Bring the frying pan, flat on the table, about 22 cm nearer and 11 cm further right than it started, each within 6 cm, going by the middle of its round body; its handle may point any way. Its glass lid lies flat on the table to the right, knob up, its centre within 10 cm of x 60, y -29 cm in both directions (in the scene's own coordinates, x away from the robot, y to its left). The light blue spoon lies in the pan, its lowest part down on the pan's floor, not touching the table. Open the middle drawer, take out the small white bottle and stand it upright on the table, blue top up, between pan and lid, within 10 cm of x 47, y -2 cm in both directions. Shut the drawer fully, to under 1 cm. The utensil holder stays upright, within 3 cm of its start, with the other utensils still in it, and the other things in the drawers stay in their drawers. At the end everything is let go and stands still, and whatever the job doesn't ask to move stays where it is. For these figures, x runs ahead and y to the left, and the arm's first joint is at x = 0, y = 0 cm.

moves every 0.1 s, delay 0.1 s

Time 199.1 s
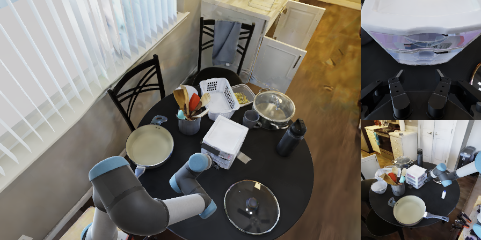C553 R536782392529585544584500446062

R500499500
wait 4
R490487505499503503500
R479473510498506506500
R466456517496510510500
R456442523495513512500
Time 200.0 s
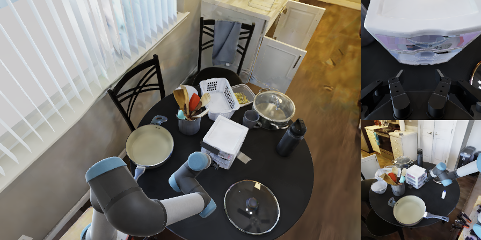C553 R534779393528586543583501444062

R448435528495514513500
R457447523496511510500
R454447525496511510500
R449449529496511509500
R442447534496511510500
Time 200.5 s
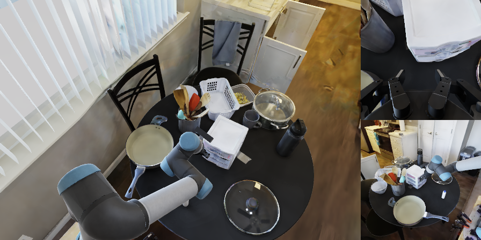C553 R521763400522591536575508434062

R436445539496511510500
R449457531497508508500
R447457533497508507500
R450456539497508507500
R450451547497509508500
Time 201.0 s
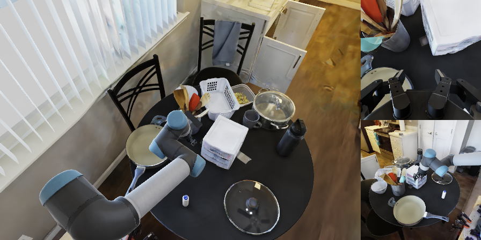C553 R504749410516594530567512427062

R463447559497509508513
R476446568497509508513
R489450571497507507513
R498453571497506506513
R501467554498504504500
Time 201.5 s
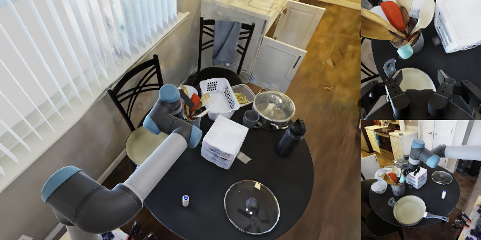C553 R495732429511596526558515420074

R501479537498503503500
R500490521
R500497511
R499500506
R499502504
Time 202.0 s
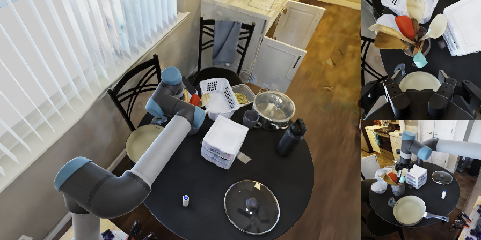C553 R495726437509596525556515419074

R499503503
R500502502
R500502501
hold
hold
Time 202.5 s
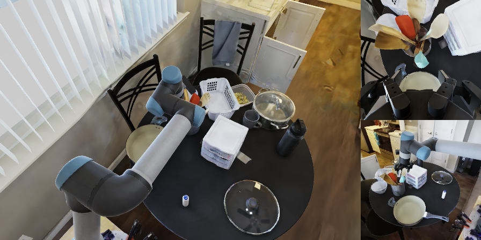C553 R495726438509597524556515418074

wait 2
R501506500502501500500
R502511500503503500500
R503516501504505500500
R503518501504506500500
R504519502504506500500
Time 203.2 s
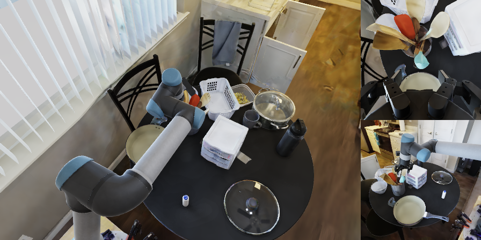C553 R495730439509596525554516418074

R504520503504505500500
R504520503504505501500
R504522503504505501500
R504518502503504501500
R504519503502503501500
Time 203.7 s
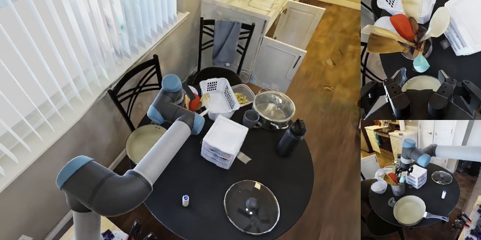C553 R496736440510595529550520416074

R504519504
R504521505
R504520505
R504521505
R504522506
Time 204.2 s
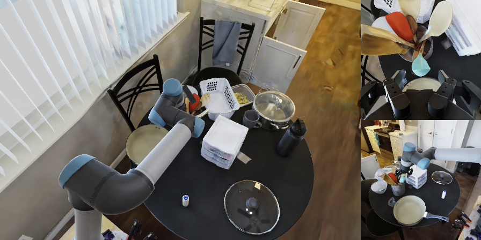C553 R497741441511595530548521415074

R503523506
R503520506
R503520506
R503521506
R502519505
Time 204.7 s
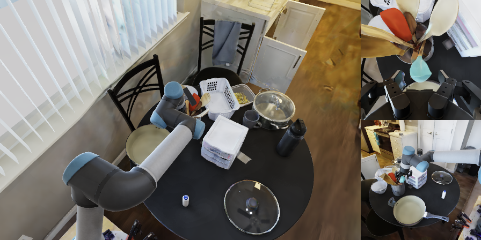C553 R498747443511595530548521415074

R501515504501501500460
R500510503501501500460
R500507501501501500460
R500504501
R500503500500500500460
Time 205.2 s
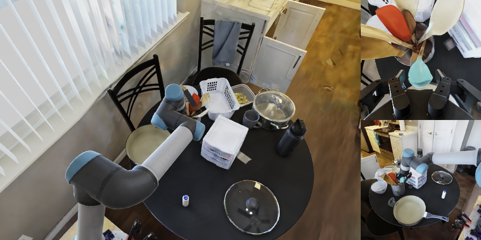C553 R498751444511595530548522415055

R500502500500500500460
R494493496499500500460
R489484493499500500460
R483474489499500500460
R479465486
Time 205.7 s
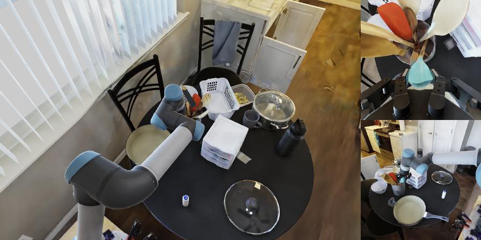C553 R497750443511595530547522415043

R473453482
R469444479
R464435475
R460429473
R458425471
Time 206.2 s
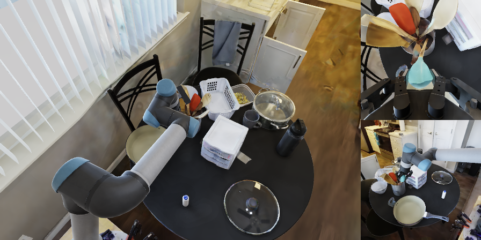C553 R489738438511595529547521415040

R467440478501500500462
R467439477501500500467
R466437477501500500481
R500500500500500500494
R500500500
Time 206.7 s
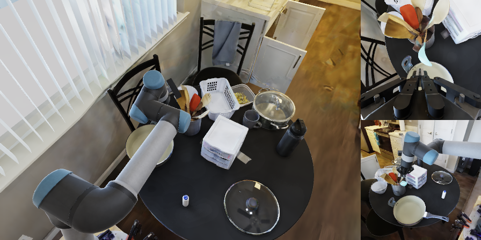C553 R479720432510595529547521415001

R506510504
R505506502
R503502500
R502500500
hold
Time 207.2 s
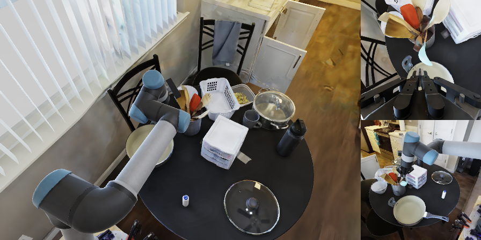C553 R479722432511595529547521415001

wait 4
R499503498505506502514
R498506497509512504506
R497509495514518505513
R496510494517522506513
R496510493519524506509
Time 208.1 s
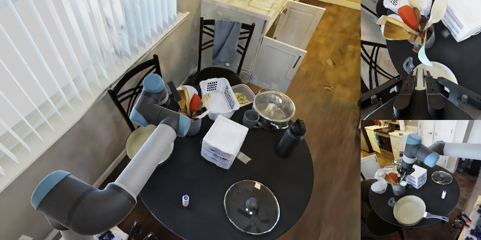C553 R479724432511593534540527412010

R496510493520524507512
R495509493520525507515
R495509493520525507513
R495509492520525507515
R495509492520525507514
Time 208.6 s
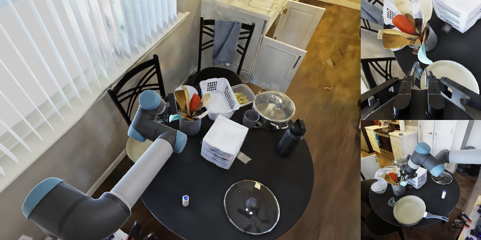C553 R479728430515586548515546413023

R496509492520525507514
R495509492520525507513
R495509492520525507515
R495509492520524507513
R495506494516519505509
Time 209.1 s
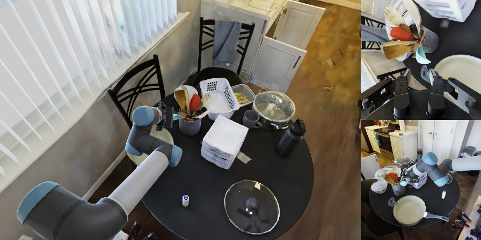C553 R478732428524577559489563423040

R495506494515517505514
R495506494514516505508
R495506495513515504507
R495507495512515504514
R496507496512514504508
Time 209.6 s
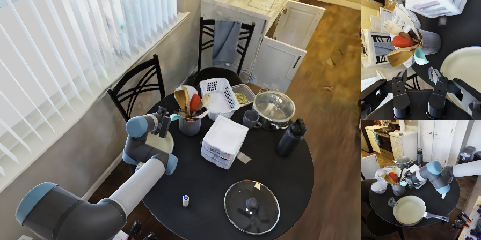C553 R477734426532568566472573438054

R496507496511514504507
R496507496510512504507
R496507496509512504508
R496506497508510503507
R496506497508510503507
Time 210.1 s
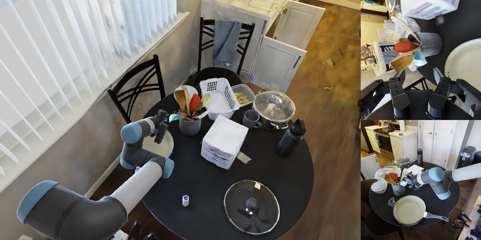C553 R477736425539562568461578450061

R497505497507509503507
R497505497507508502500
R497505498506507502500
R497504498505506502500
R497504498505505502506
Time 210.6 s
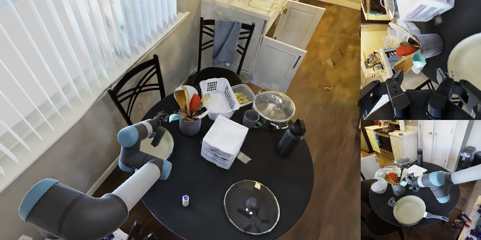C553 R477737425543558569455580460068

R497504498505505502506
R497504498505506502506
R497504498505506502506
R497504498505506502500
R496504498505506502500
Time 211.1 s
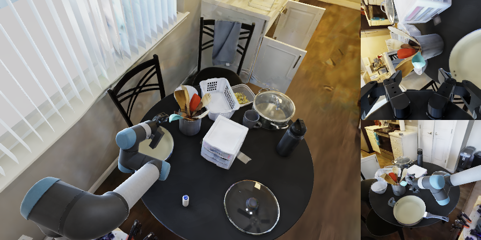C553 R476738424546556569452581467074

R496504498505506502500
R497504498504506502500
R497503498503504501500
R497502499502503501500
R497501499
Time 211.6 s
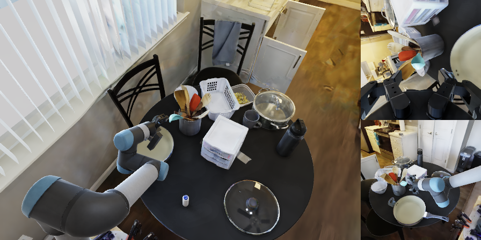C553 R476739424550554568448581474074

R497501500
R498501500
R498501500
hold
hold
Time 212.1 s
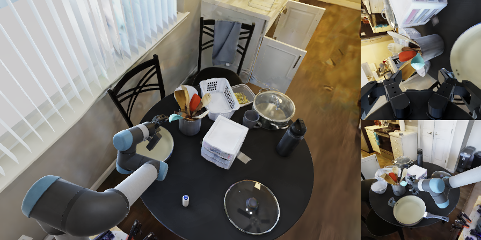C553 R476739424550553568448581475074

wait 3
R504501504
R507503509500501502500
R511505513
R512505515500502503500
R514506516501502503500
R514507517501502503500
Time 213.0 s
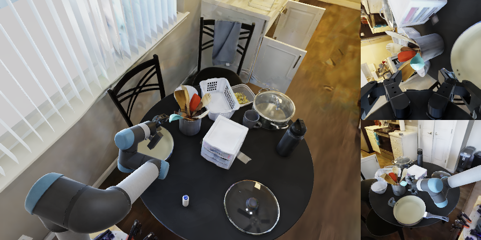C553 R477740426550554568446581475074

R515508518501502503500
R515508517
R515509517
R515510517
R515511517
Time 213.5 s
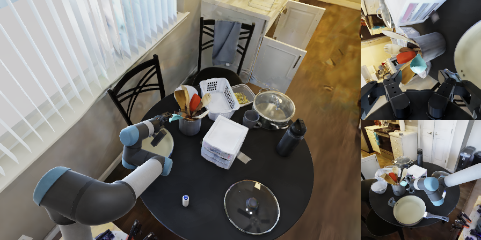C553 R481743431549555567444579477074

R512509514
R512509514
R512509515
R513510516
R512508513
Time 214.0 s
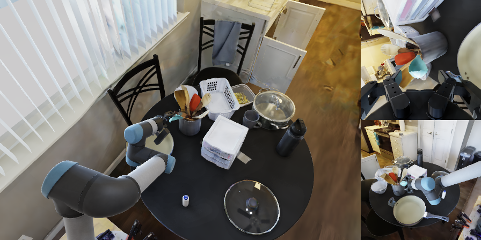C553 R484747435549555567443579477074

R512509514
R513509514
R511507512
R509505509500500500460
R507502506500500500460
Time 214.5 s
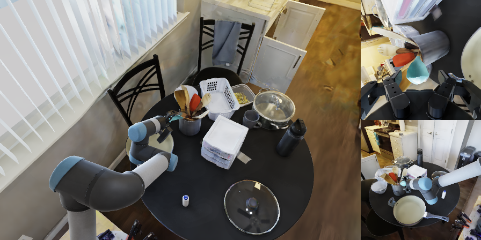C553 R487750439549555567443579477074

R505500503500500500460
R504499502
R503499501500500500460
R502499501500500500460
R495492497500500500460
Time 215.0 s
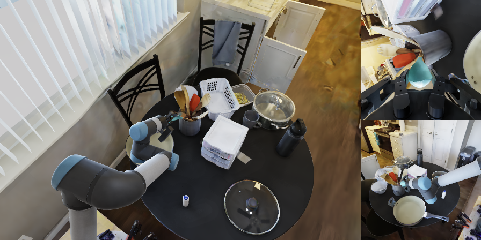C553 R488750440549555567443579477043

R487484493500500500460
R480475489500500500460
R474467486
R467458482
R462450479
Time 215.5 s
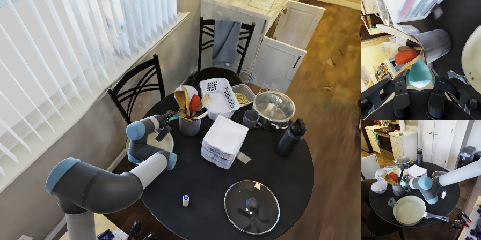C553 R484746438549555567443579476043

R457444476
R454439474
R451436473
R450435472
R450434472
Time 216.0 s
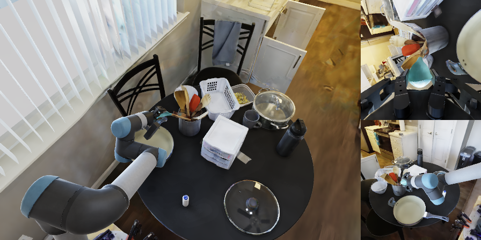C553 R472730432549555567443579476043

R449434472
R450433472
R450433472
R453436473
R456440475
